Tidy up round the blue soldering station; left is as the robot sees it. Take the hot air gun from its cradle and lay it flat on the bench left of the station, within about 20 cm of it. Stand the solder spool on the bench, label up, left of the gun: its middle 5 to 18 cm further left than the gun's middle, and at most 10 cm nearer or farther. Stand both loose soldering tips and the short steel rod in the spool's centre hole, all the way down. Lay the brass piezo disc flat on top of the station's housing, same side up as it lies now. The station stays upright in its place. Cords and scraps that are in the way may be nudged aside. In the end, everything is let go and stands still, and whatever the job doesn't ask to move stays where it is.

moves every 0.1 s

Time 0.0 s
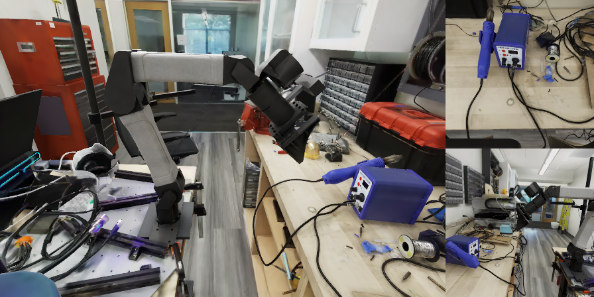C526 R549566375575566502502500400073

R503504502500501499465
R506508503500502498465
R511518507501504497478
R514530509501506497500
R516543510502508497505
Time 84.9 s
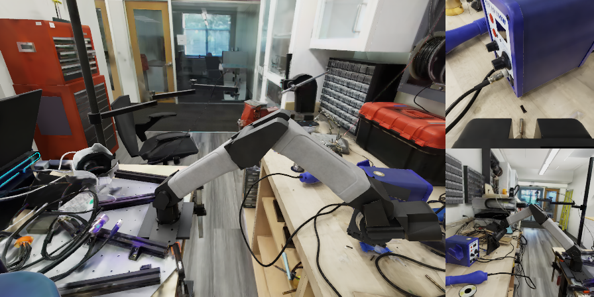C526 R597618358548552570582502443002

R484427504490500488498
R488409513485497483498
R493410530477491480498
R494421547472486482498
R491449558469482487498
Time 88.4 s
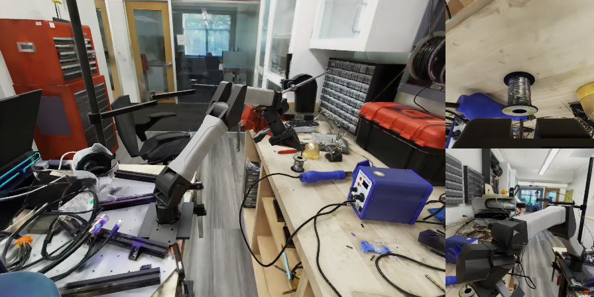C526 R584593440551582475545499589002

hold
hold
hold
hold
hold
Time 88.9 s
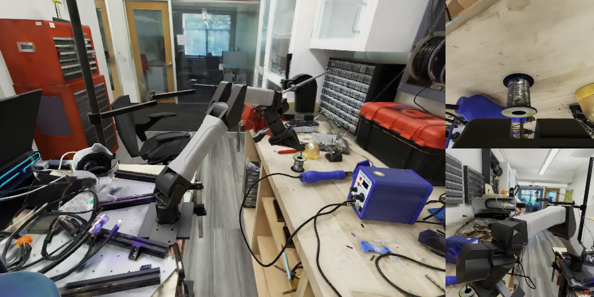C526 R584593441550583476545499590002

hold
R500501499
R500504499499501500498
R500506499
R500509499499500501498
R500512499
R500513499498500502498
R500516499498501502498
R500519498497501503498
R500519498497501503498
R499518498497500503498
R499517498497500502498
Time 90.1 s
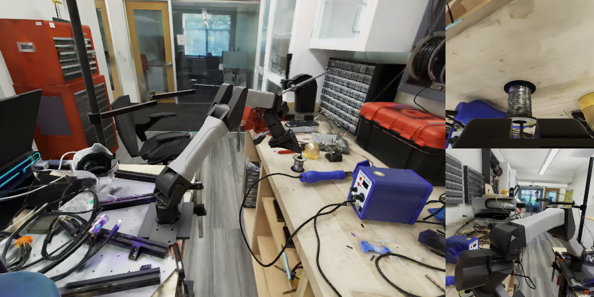C526 R584596441549584475545501590002

R499516498498500502498
R499515498
R499515498
R499515498
R499515498
R499515498
R499515498
R500512499
R501506500
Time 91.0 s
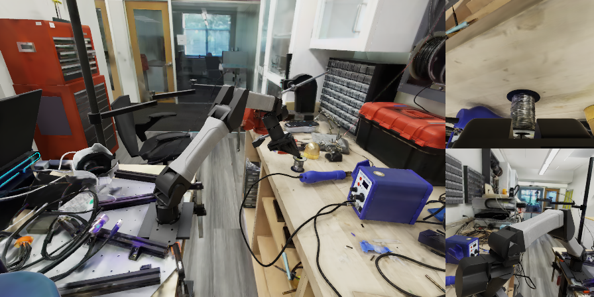C526 R583600440546584472544505589002

R502501501
R502497501
R501498500
R501497500
R500497500
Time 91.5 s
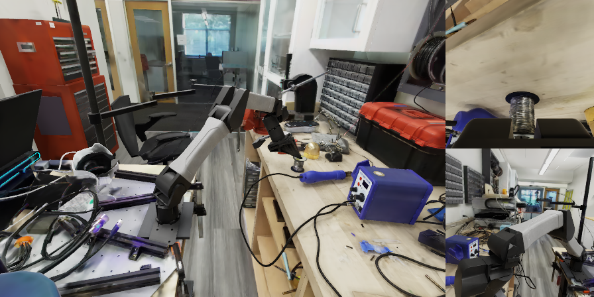C526 R584601440547584473545504589002

R500496500
R500496500
R500497500
R500497500
R500497500
R500497500
R500497500
R500497500
R500497500
R500497500
R500497500
R500497500
R500497500500500500514
R500497500500500500511
R500497500500500500510
R499498500
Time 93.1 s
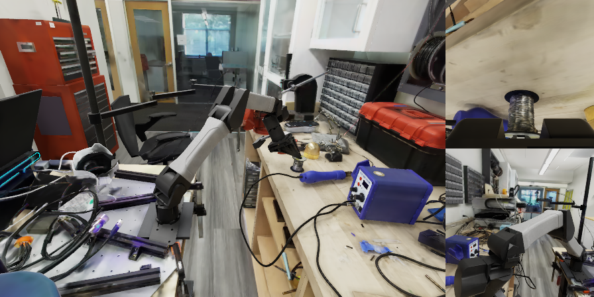C526 R584601440547584473545504589011

R499498500
R499498500
R499498500
R499498500
R499498500
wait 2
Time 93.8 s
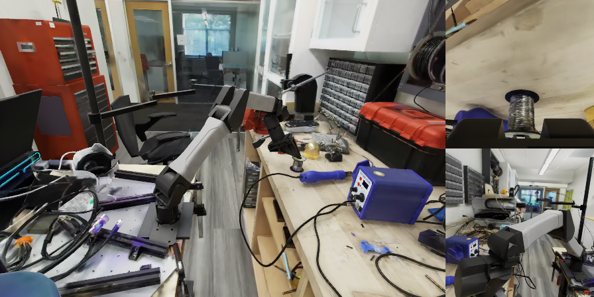C526 R584601440546584473545504589011

hold
hold
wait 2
R501489501502500497500
R502478502504500495500
R501459501507501492500
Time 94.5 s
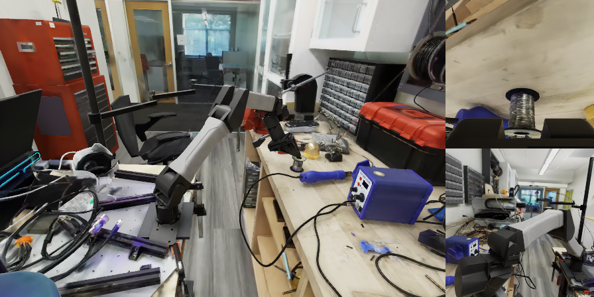C526 R584599440547584473545503589011

R501442500509501490500
R499441483514511487500
R496450466517520486500
R494468449519530487500
R495483441521536487500
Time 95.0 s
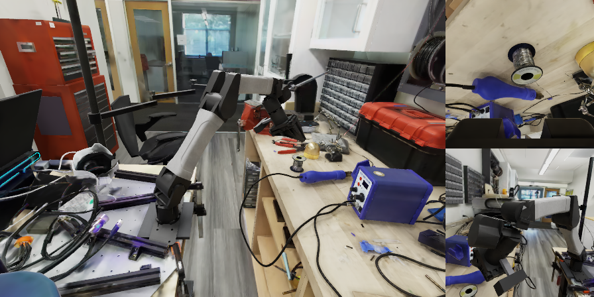C526 R582579430554582479558481579011

R498492441522539485500
R498494443523540483500
R500492446524541480512
R502491448525542478512
R505493449526543476505
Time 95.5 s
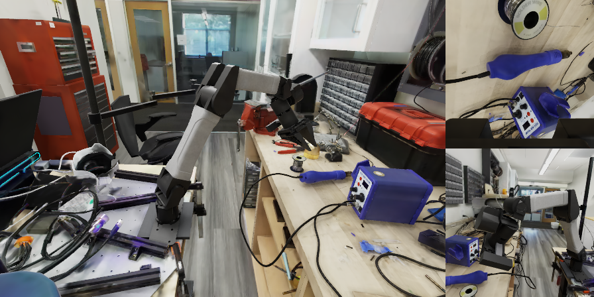C526 R579577408555579473582454535024

R507497449526543476500
R509501450525543476500
R511503452525543475500
R511505454525543474500
R511505455524542474500
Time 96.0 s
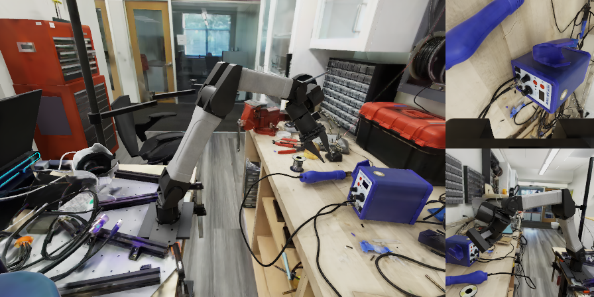C526 R582579388558574465570433476023

R511505455524542473500
R511504455524542472500
R512505455523542470500
R512506455522542470500
R513508455522541470500
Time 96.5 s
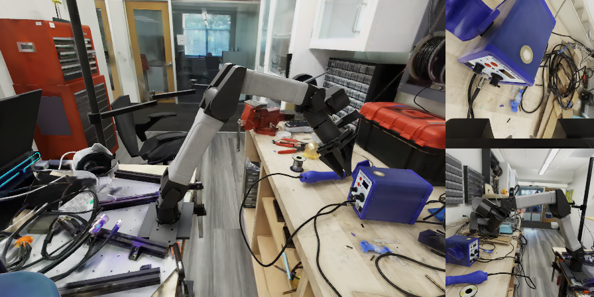C526 R586582371558567454524432431023

R515509455521541469500
R519514453520540469500
R522518453519540469500
R527525452519540469500
R532532452518539469500
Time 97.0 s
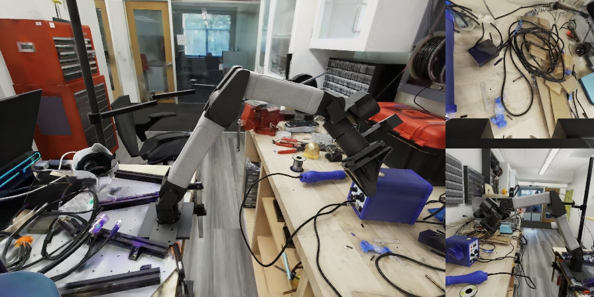C526 R592584353554560441465453419023

R537535451517538468500
R539534451516537467500
R540532454515534468500
R539530457513531469500
R534535468509524476500
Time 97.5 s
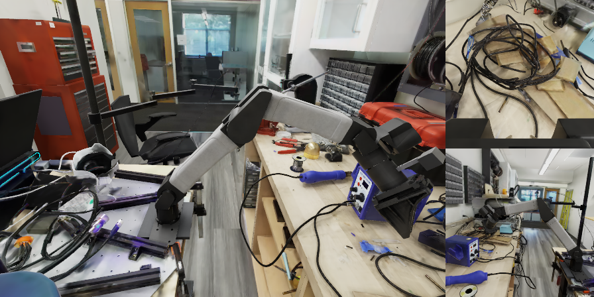C526 R605595334547556431423487438023

R529541478506518484500
R523542488503511491500
R519540493501507496500
R512529496500504497500
R509518496499503497500
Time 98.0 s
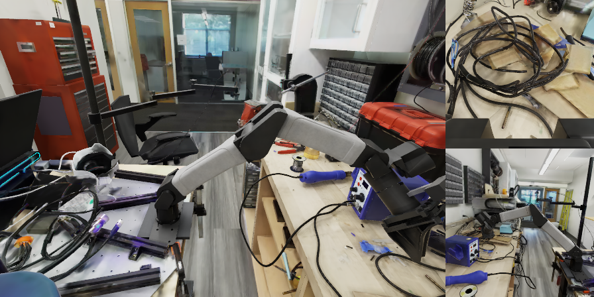C526 R612605330543556429416496446023

R506512497499503497500
R506511497499503497500
R505512498499503498500
R505512498499503498500
R504512498
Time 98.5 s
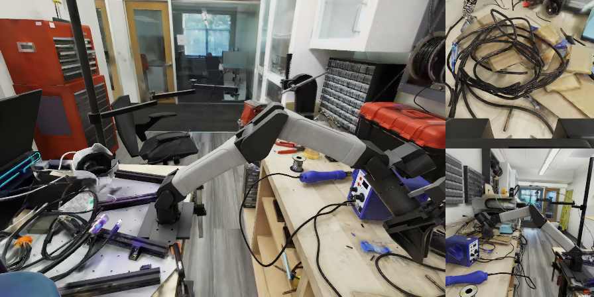C526 R613605330544554428415498447023

R502510498
R500505499
R500500499
R501498500
hold
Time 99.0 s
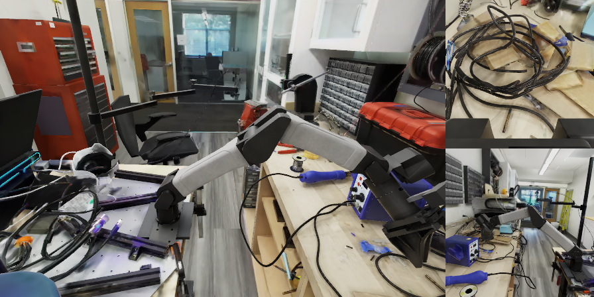C526 R613608329542554427414498448023

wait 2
R502500499
R505501499
R506502498500500499500
R504507499
R503511498
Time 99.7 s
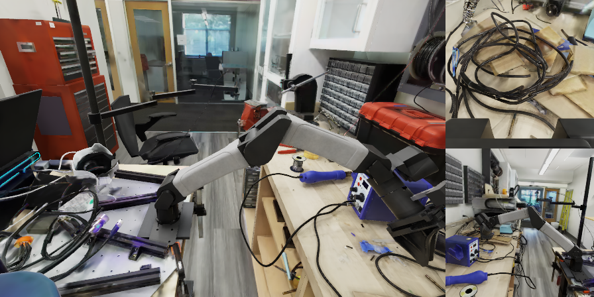C526 R616607329544552427414500448023

R504510499500499501500
R504509498
R505508499500499500500
R506507499
R506508498
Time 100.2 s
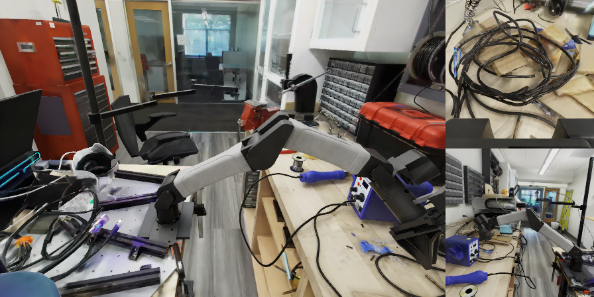C526 R618609329545551427414501448023

R507507498500500500500
R506506498
R505507497500500500500
R503509497
R502509497
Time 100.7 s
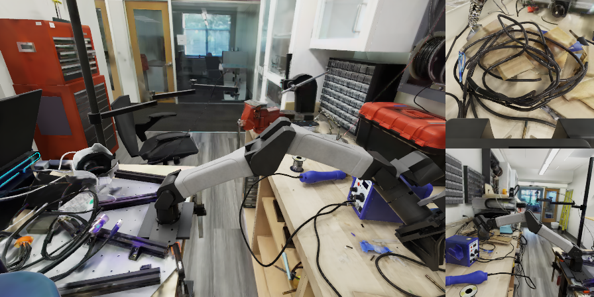C526 R622609328546550427414504448023

R501511497
R498513498500500503500
R496515498500500504500
R496516498500500504500
R496518498500500504500
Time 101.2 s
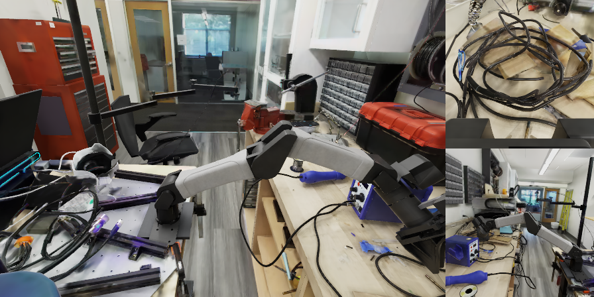C526 R623611328546550427414504448023

R497518498500500504500
R497517498500500504500
R497517498500500504500
R498514498500500503500
R498512498
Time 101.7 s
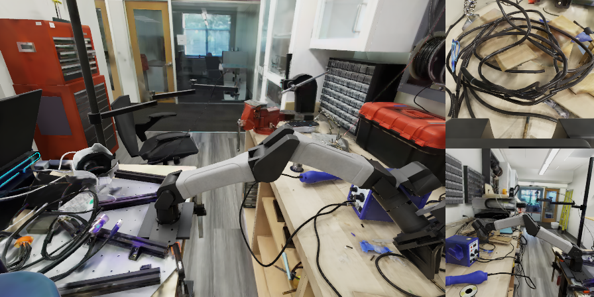C526 R623616328545551427414501448023

R498510498
R498508498
R498507498
R497508498
R496508498500500503500
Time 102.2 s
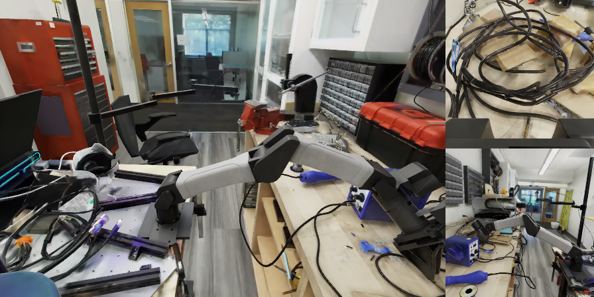C526 R623616328545551427414502448023

R497508498500500503500
R497508498500500503500
R497507498
R497502498
R497503498
R497502498
R498502499
R498502499
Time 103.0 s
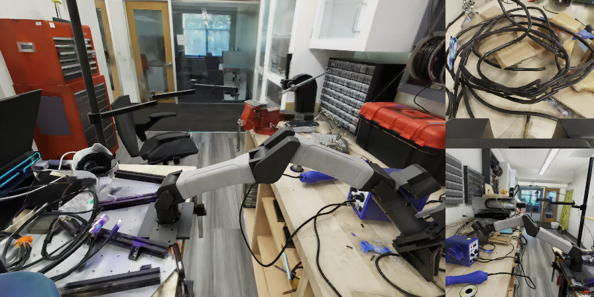C526 R623618328545551427414501449023

R498502499
R497502500
R497502501
R498502501
R498502501
R498502501
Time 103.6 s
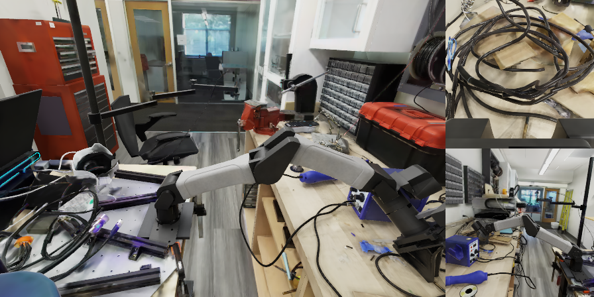C526 R623618327544551426414501449023

R498502501
R498502501
R498502501
R498502501
R498502501
R498502501
R498502501
R499502501500499501477
R499502501500499501477
R498502501500500501491
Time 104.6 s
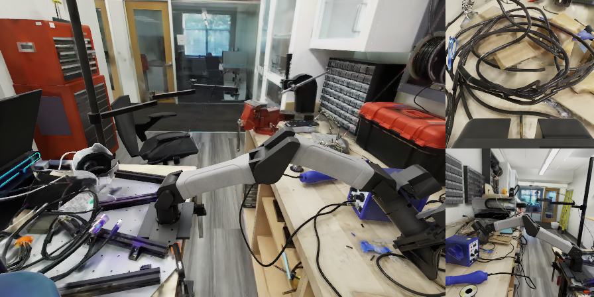C526 R623618327544551427414501449003

R498502500
R498502500
R498502500
R498502500
R498502501
R498502500
R498502500
R498502500
R498502500
R498502500
R498502500
R495500503501499502498
R491499505501499503498
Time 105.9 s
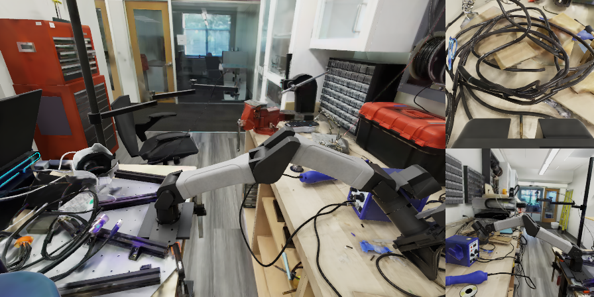C526 R623618327545551426414501449003

R492487505501499501498
R495475505500499499498
R489459508
R482443511500498498498
R468433522498493503498
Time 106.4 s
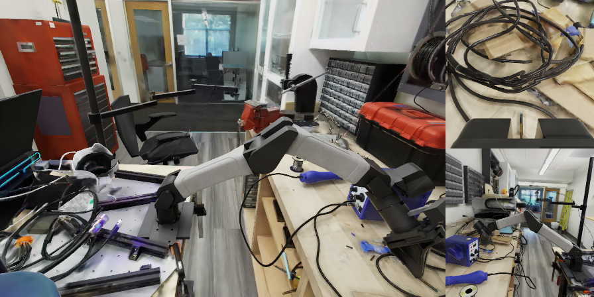C526 R615618328541555427415494448003

R464424530497489504498
R460424544494481508498
R460431556492474512498
R469446563490467517498
R478458563489463521498
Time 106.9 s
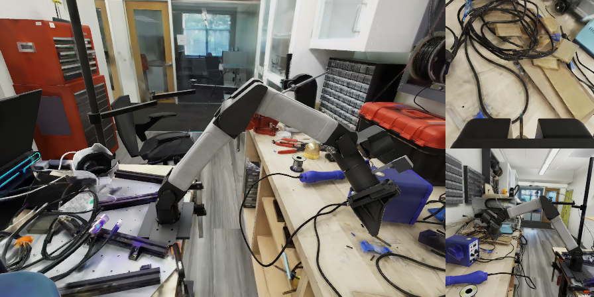C526 R591600344542561433437467430003

R490467558487461522498
R495472553486461523498
R498471551485460522498
R500469551485459520498
R501466552485458519498
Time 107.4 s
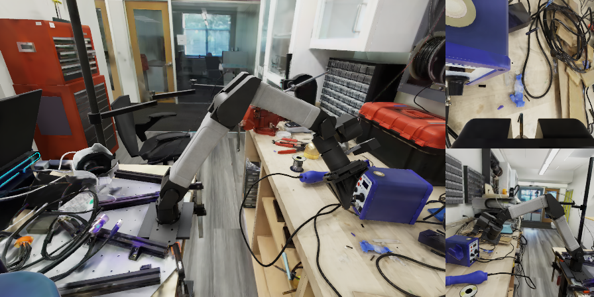C526 R584599361547567443489441420003

R502465553485458518498
R502464553485458517498
R502463553485458516498
R504461553485457515498
R505460555485457514498
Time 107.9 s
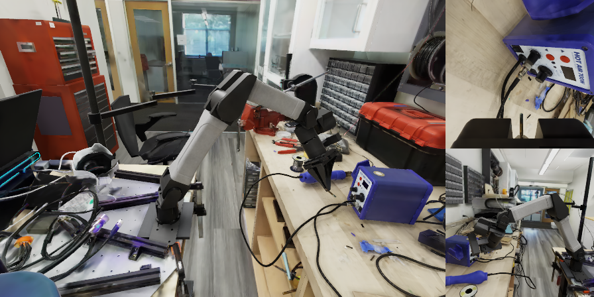C526 R579597379548575454556434450003

R506459556486456513498
R507459557487456512498
R507461559487456511498
R508462560487456511498
R509464563487456510498
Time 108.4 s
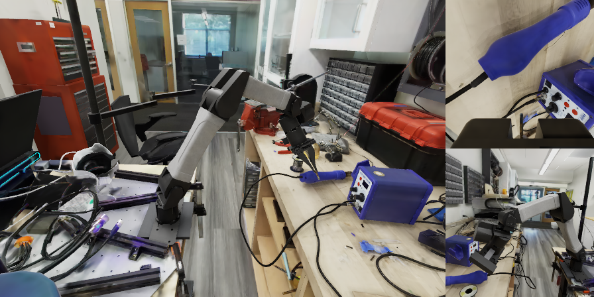C526 R577591397549580464586449504003

R510467564487456509498
R510474566486457509498
R510480567485457510498
R511484569485457509498
R511486570486458509498
